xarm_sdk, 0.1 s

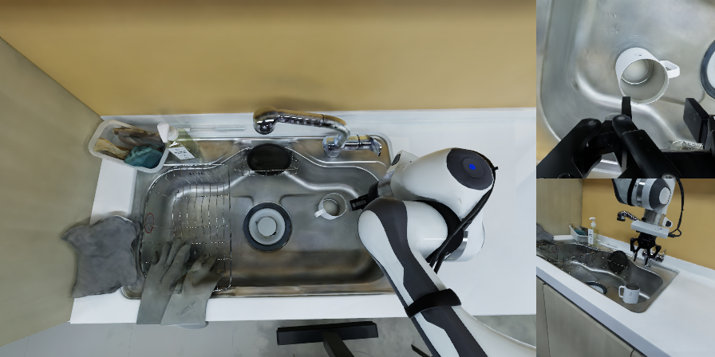R 685 30 67, 2 8 -100, -24 97 7, 51. Camera 582 301 736, 28 -2 -96, -5 -100 0
arm.set_servo_cartesian([685.5, 30.4, 67.0, 175.9, 2.1, -166.2])
arm.set_gripper_position(486)

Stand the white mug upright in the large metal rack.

arm.set_servo_cartesian([714.5, 20.4, 21.7, 178.5, 1.1, -165.1])
arm.set_gripper_position(484)
